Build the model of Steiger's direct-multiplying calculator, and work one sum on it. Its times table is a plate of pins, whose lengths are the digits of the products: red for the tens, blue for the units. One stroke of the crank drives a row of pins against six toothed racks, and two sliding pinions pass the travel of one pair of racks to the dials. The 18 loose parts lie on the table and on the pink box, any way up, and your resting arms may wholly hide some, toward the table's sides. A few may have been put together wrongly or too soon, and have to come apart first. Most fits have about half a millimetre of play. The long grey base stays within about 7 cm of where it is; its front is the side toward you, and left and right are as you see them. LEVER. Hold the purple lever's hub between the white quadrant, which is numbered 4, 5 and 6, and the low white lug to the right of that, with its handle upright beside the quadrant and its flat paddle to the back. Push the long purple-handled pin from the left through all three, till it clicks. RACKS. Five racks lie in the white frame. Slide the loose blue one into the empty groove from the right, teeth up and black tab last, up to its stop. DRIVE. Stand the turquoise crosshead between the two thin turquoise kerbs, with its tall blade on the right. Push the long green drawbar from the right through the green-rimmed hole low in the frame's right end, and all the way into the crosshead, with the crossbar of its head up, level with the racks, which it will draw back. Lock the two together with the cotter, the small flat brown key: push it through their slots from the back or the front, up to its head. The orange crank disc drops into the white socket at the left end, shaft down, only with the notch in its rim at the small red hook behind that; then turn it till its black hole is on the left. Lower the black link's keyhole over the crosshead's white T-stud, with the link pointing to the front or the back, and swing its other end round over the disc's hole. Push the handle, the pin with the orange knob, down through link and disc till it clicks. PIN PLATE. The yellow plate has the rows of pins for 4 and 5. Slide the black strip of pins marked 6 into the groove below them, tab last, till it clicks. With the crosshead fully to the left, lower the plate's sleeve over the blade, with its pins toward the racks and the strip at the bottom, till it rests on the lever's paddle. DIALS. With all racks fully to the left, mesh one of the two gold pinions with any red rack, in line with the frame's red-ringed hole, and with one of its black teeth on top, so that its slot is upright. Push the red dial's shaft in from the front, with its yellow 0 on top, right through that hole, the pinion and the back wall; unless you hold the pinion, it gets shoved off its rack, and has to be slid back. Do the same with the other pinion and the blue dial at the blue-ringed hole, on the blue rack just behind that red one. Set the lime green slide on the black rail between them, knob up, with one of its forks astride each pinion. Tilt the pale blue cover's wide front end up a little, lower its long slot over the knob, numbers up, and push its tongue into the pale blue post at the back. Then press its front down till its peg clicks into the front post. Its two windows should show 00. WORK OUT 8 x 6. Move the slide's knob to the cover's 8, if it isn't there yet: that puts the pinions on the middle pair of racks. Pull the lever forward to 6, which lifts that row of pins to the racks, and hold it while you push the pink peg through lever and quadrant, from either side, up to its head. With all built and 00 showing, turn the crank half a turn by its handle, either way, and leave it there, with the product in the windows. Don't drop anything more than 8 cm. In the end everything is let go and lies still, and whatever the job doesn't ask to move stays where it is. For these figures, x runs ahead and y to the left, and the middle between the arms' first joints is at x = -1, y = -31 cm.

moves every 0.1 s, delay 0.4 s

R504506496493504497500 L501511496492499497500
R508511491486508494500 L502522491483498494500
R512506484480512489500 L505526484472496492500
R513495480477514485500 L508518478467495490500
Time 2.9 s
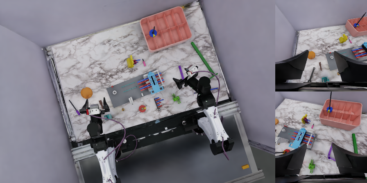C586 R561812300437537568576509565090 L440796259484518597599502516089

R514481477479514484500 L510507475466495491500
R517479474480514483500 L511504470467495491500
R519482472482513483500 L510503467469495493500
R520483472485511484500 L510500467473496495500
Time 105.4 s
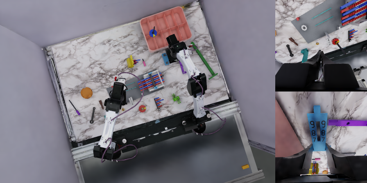C586 R555861333512599505533501405044 L477826260513596526599486499000

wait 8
R499501499500500500515
R498499499500499500515
R498500499500499500515
R498497499
R501492500
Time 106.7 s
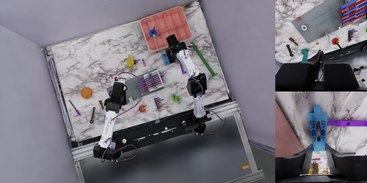C586 R555862333512599505533501405044 L477826260513596526599487499000

R504488501
R508479502
R511470503
R513466504
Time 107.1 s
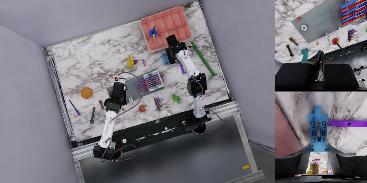C586 R555862333512599506533501406058 L477826260513596526599487499000

R512465504
R511472501
R508478499
R505481499
R505481501
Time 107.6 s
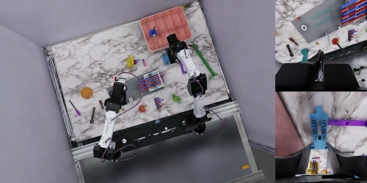C586 R556858334512599506534501406058 L477826260513596526599487499000

R505481502
R504481502
R502483502
R503488501
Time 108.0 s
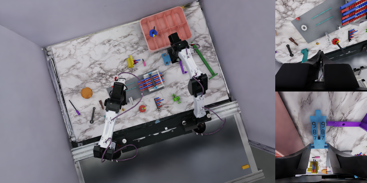C586 R558857333513599504534500406058 L477826260513596526599487499000

R502491500
R501494501
R500497501
hold
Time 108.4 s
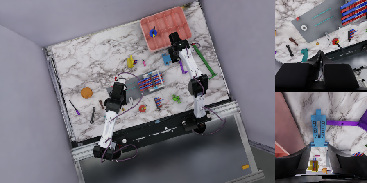C586 R558855334513599504534500406058 L477826260513596526599487499000

hold
hold
hold
hold
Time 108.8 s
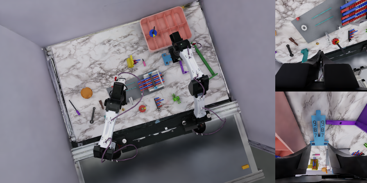C586 R559852334512599505534501406058 L477826260513596526599487499000

R505496498501501499500
R510491495502501498500
R522480485504501497500
R533473476504502495500
R542470467505502494500
R544470464506502494500
R542480460504502494500
R537488461503502494500
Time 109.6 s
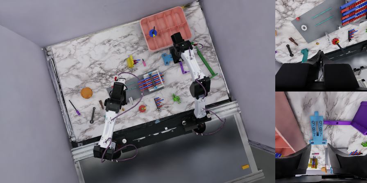C586 R563847329514599507533502406058 L477826260513596526599486499000

R531497466503501495500
R527503470502501495500
R521511479502501496500
R517517487501501497500
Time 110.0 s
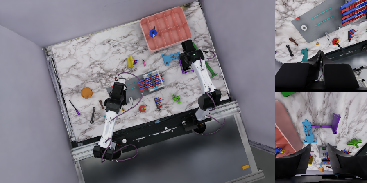C586 R575836318518598512531506405058 L477826260513596526599486499000

R511522494
R508524497498500498500
R504519500
R503515501
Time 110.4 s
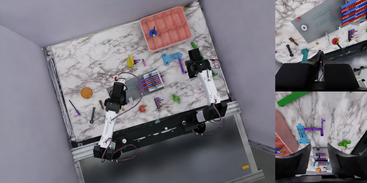C586 R584833307521597515529509405058 L477826260513596526599486499000

R502512501
R502512500
R502512500
R502512499
